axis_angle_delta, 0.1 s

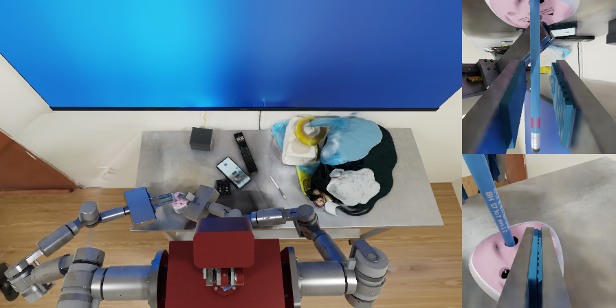R 355 186 95, 42 74 -52, 87 -49 0, 0. L 336 233 134, 38 -86 -34, 92 39 2, 18. Camera -36 -6 1311, 44 -2 -90, -2 -100 1

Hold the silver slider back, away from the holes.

right position: 0.0 0.0 0.0
left position: -0.3 0.9 0.5; rotation: -0.29 0.54 -0.79 0.1; gripper: 2.4
